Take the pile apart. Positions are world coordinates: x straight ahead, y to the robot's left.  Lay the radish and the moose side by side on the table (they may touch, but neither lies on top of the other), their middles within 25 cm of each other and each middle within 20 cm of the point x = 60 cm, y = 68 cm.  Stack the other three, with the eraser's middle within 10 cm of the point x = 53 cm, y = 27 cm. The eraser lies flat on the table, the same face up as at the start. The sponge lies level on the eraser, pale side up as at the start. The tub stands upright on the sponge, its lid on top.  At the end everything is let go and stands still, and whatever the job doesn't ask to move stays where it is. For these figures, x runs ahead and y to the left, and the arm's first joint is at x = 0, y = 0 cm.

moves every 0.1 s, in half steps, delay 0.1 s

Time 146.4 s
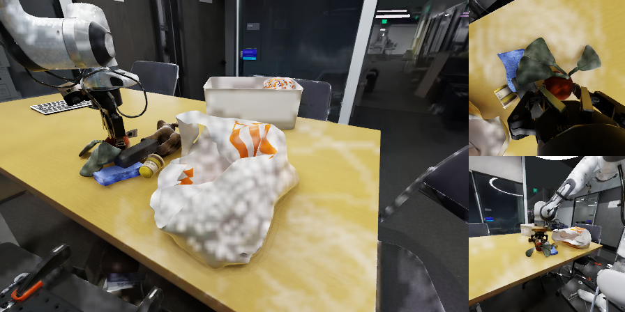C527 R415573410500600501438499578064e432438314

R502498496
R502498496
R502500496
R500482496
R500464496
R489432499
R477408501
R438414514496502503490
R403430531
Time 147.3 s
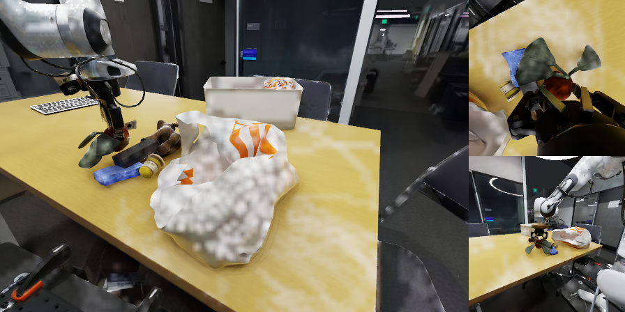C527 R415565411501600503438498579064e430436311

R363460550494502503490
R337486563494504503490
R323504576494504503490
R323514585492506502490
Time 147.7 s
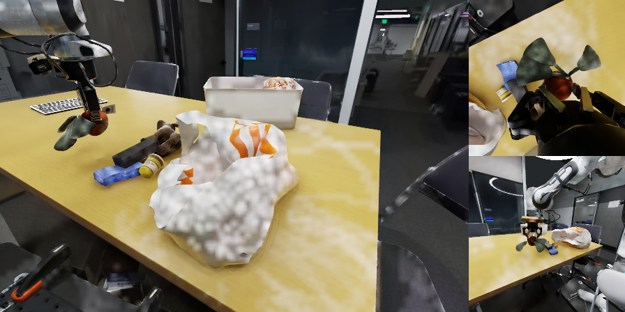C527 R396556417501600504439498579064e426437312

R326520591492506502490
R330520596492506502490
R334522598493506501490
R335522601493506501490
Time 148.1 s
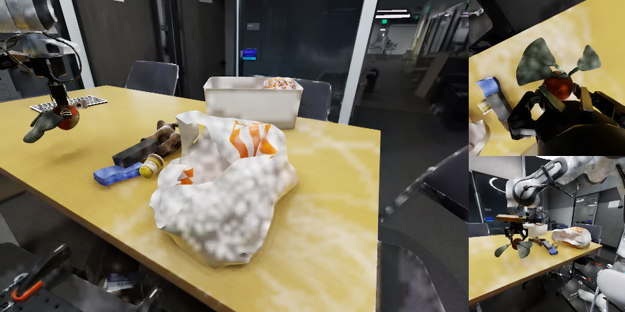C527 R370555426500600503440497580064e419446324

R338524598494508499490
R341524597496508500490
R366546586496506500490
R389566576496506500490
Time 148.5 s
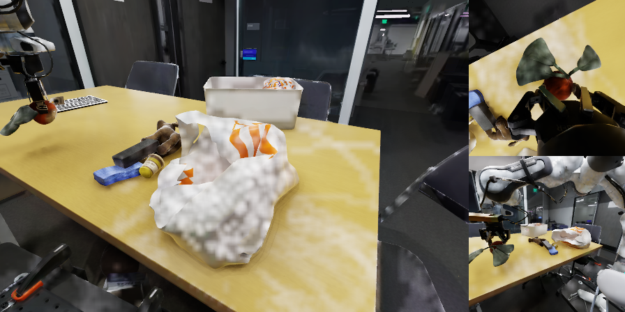C527 R346555437499600502441498581064e407461335

R431590558496506500490
R461604545496506498490
R485592531496506498490
R498574520496504498490
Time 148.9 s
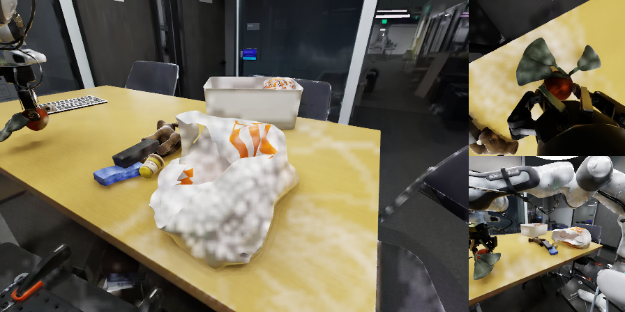C527 R334565444499600502442498581064e397479341

R501544514
R501522510
R501512507
R503510504
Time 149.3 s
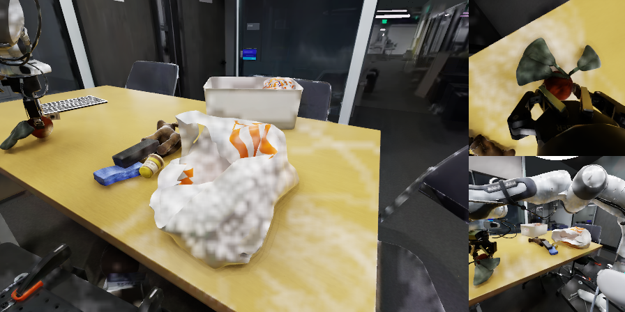C527 R333571445499600502443498582064e395485343

R502514501
R504516500
R503516499
R502512501
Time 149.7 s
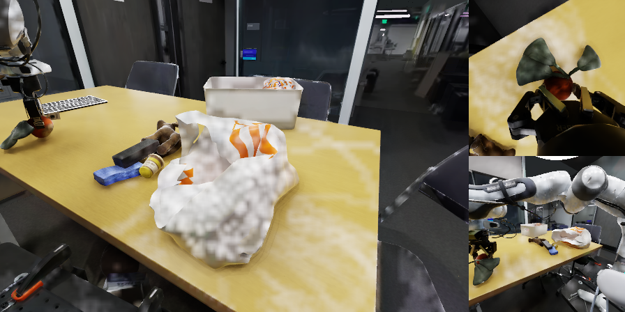C527 R333572445500600501443499582064e395486343

R502506501
hold
R502496501
R500496500
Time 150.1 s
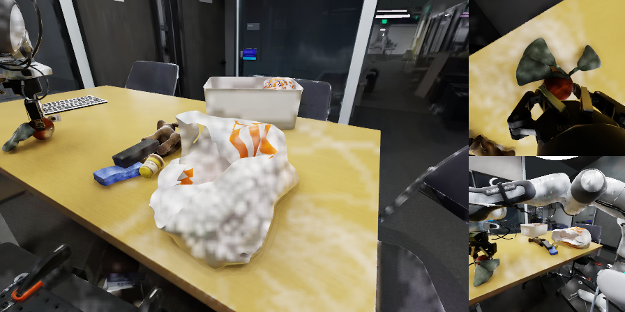C527 R333573446500600501444500583064e394488343

hold
hold
hold
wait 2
R503500499500500500519
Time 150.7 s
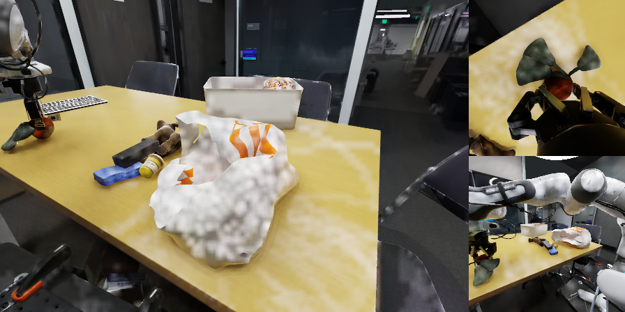C527 R333573446500600501444499583064e394488343

R503500499500500500519
R501500498500500500519
R501500498500500500513
R501500498500500500505
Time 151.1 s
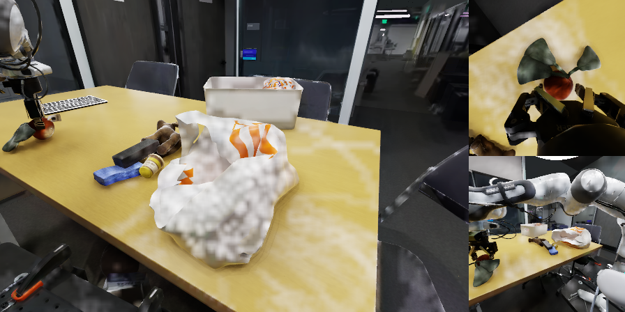C527 R334573446500600501444499583080e394488343

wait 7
R500478500
R500458500
R506422497500498500483
R514394492498496499483
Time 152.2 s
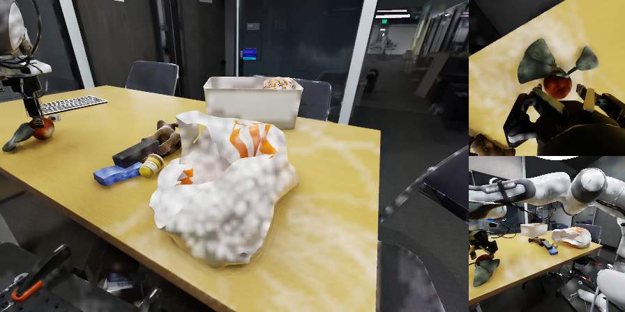C527 R333570446500600501444499583082e394487343

R546398475496494498485
R572412460496490498495
R616448439495488497500
R647476421494484499500
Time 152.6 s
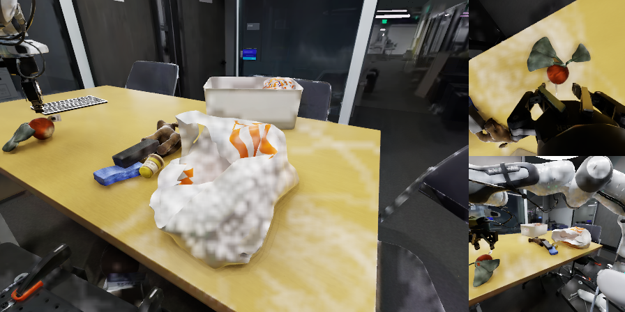C527 R340556446503600503442499581065e398476340

R661492406494482499500
R668508383491480500500
R664524364490478497500
R659532357490476497500
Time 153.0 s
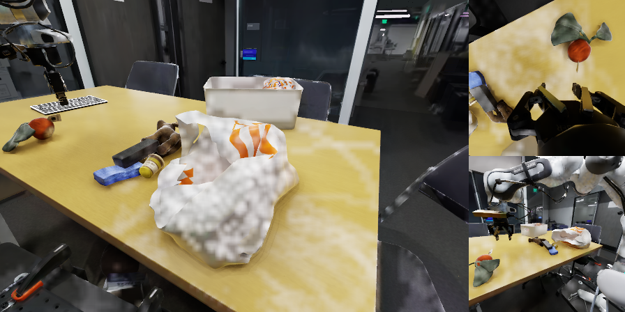C527 R365551441505600504437500578066e412457333

R655526364495476497500
R650508382498476499500
R648492397502476501500
R648484406504476502500
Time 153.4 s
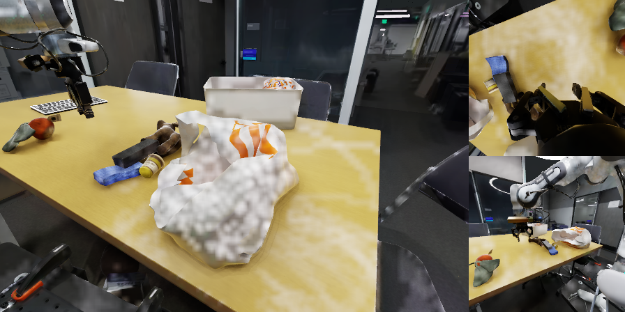C527 R392556424509600499429507571066e422443321

R647484412504478502500
R647484417504478500500
R635496426506480501500
R621508434506480501500
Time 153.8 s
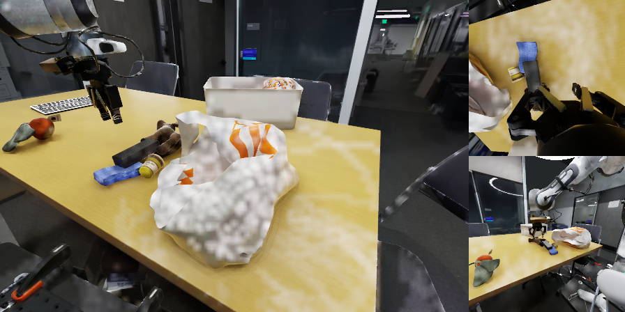C527 R417556411511599499423509564066e427434308

R585536453506482501500
R556560469505484503500
R523562492505486503500
R505558507506488501500
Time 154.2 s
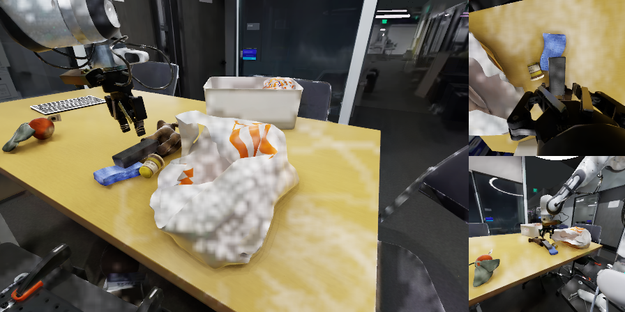C527 R434562401512599500420510559066e430431302

R493536521506490501500
R489518528506492501500
R490504531506494501500
R492498532506494501500
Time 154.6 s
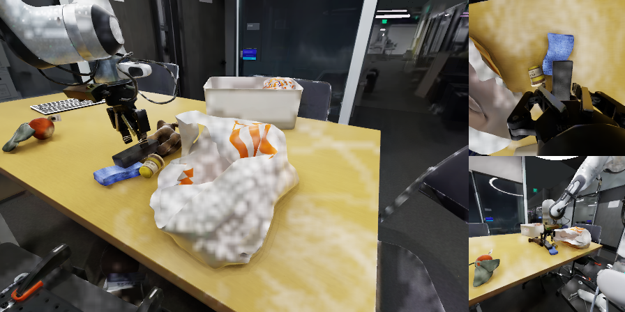C527 R434568399512599500419510557066e430432304

R492498530506494501500
R492498530506494501500
R493500526504496502500
R493500521
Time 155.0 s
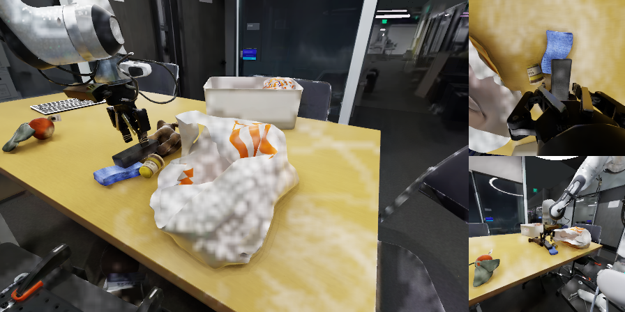C527 R434568400512599502418508557066e431432304

R494502515
R494502511
R497502505
hold
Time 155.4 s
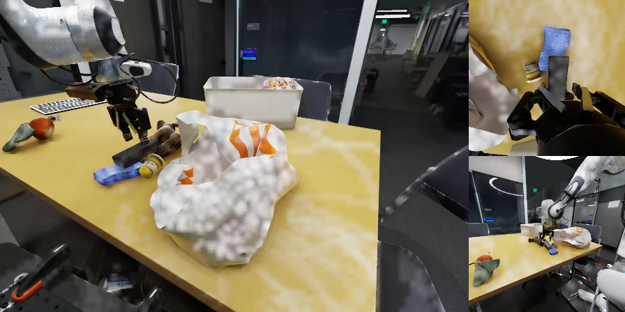C527 R433568403511599503417508556066e431433305

hold
R502498496
R502498496
R500498496
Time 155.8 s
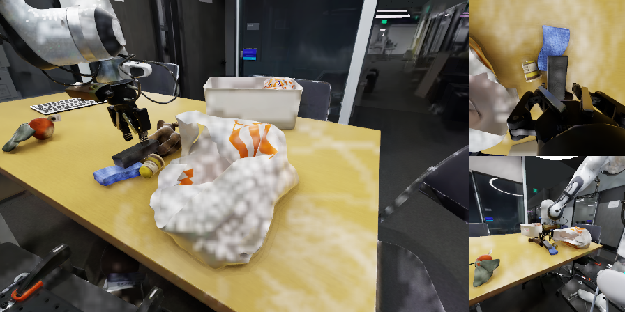C527 R433568403511599503417507556066e431433306

R500498496
R500498496
R500498496
R500498496
R500498496
R500498496
R500498496
R500498496
R500498496
R502512496
R504526497501498498500
R505538498
R506548501
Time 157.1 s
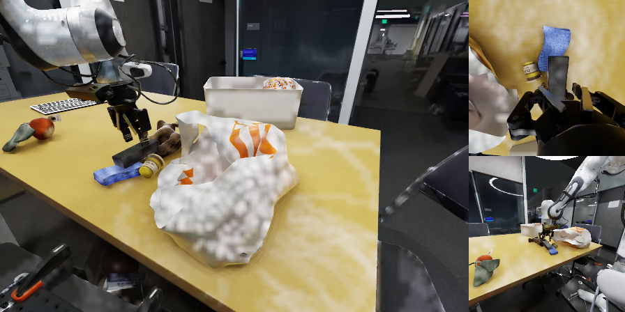C527 R433569403511599502417508555066e431433306

R506540506
R506530510
R505520512504504500500
R504512514505504498500
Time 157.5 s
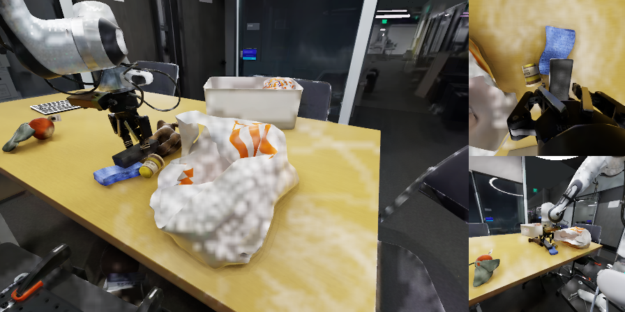C527 R434573401511599501416509554066e432435308

R504510514507504499500
R502510513504504500500
R501508507503502499460
R498506504500502500460
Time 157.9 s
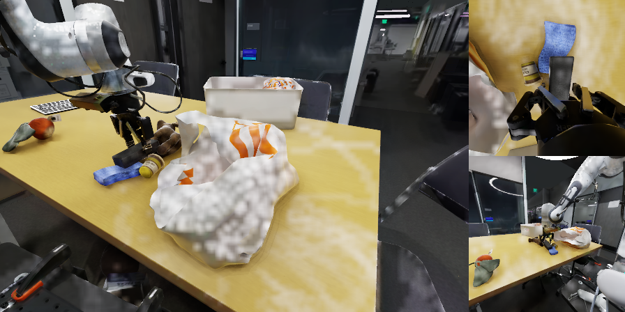C527 R435574403511599503417508555065e433435309

R496502503500500500460
R496498503500500500460
R498498504500500500460
R499498502500500500460
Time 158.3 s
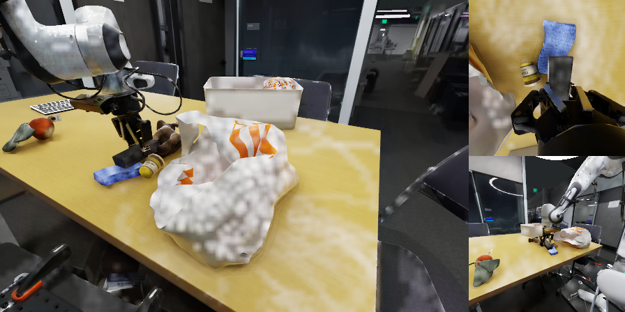C527 R434575403511599503417508555048e433435310

R499498502500500500460
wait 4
R501482498
R501464498
R496428500
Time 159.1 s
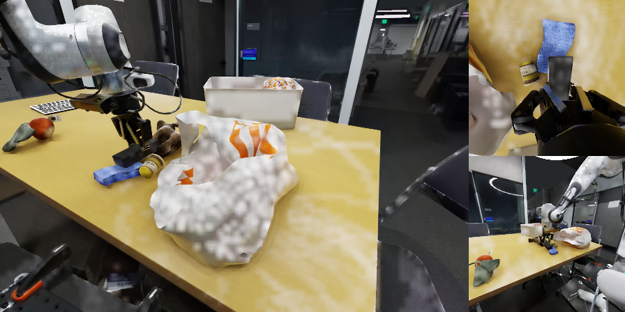C527 R434574404511599504417507555048e432435309

R491398500498500504490
R466394511496498507490
R442402523494494511490
R416438540492494514490
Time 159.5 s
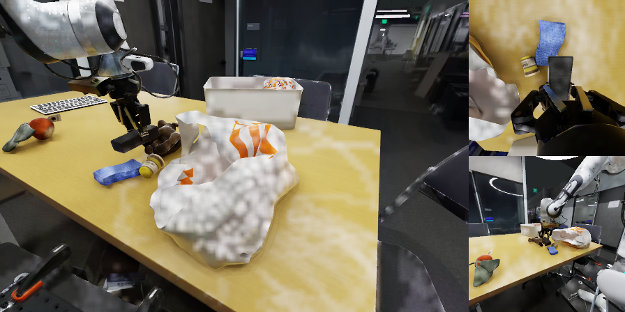C527 R433563408510599505418505557048e431433306

R397470555490492515490
R404510554489492517490
R416542552489494517490
R447584534491498513490
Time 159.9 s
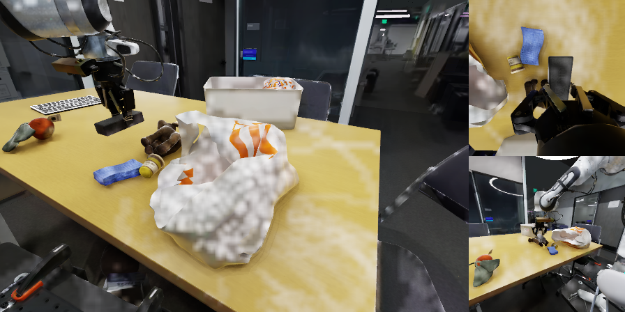C527 R420556415505600505416502555048e429434308

R471612520490500510490
R484612512493500508490
R491602511
R497574510
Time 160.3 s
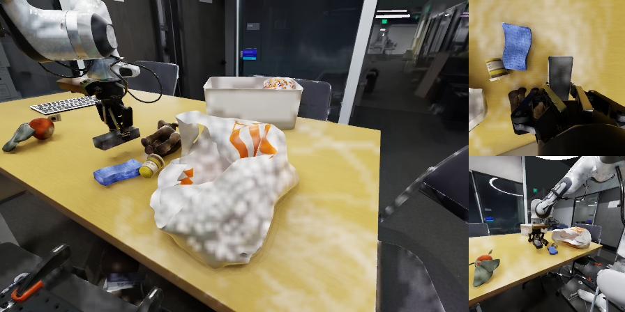C527 R415571417500600500416500554048e431441318

R499552511
R500524509
R500508509
R501498507
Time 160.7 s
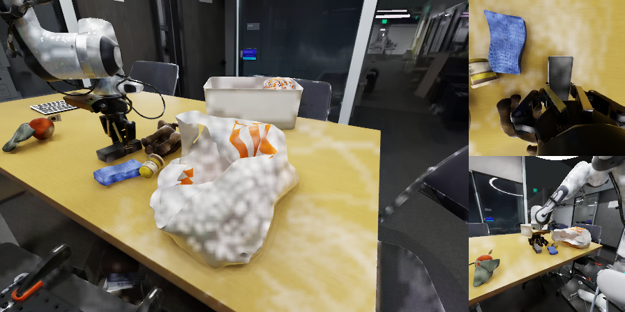C527 R414580418499600500416500554048e432445323

R500498504
hold
hold
hold
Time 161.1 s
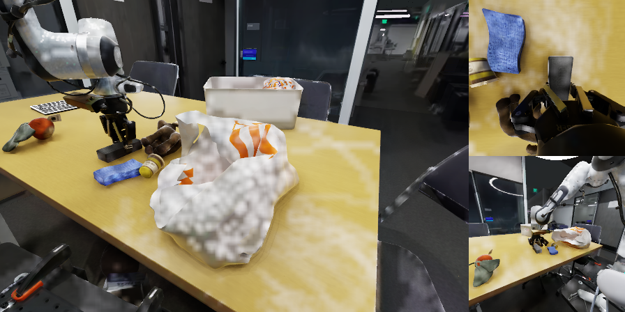C527 R414580419500600500416500554048e432445324

R502500501500500500514
R502500501500500500514
R500500500500500500514
R500500500500500500509
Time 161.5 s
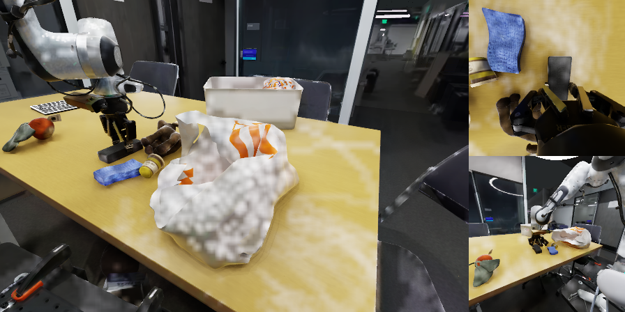C527 R414580419500600500416500554057e432445324

hold
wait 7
R500482500
R500464500
R502426501503494499521
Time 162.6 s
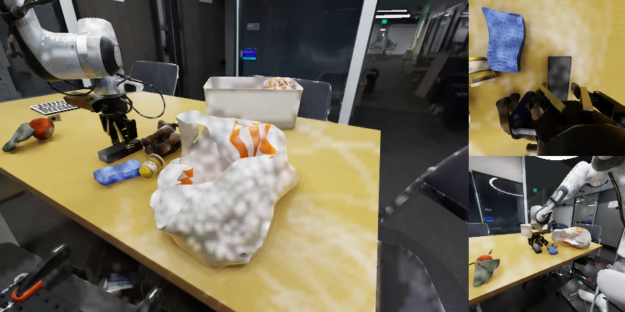C527 R414579419500600501416499554062e431445323

R505392498503488499521
R526384503504472497519
R545390509505458498510
R581424527510442499500
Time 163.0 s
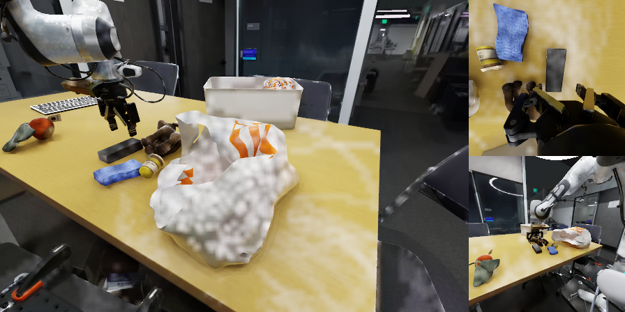C527 R416568424502600506412499548082e431441319

R611458543512432500500
R622484556512430500500
R618498568513430501500
R589524563513438501500
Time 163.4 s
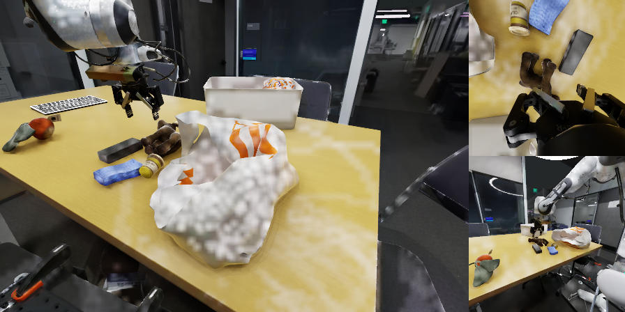C527 R433559430503599514402500519083e435440316

R561544554512446502500
R529554539509458505500
R509554525507468504500
R498534517504480505500
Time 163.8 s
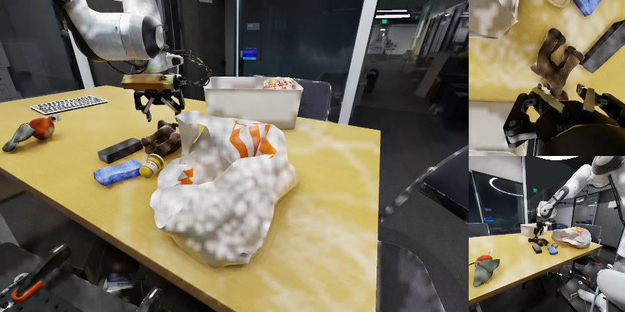C527 R444565437500598519400501496083e442444320

R496514511503486504500
R498498508504490502500
R499492506502492501500
R501492503502492501500
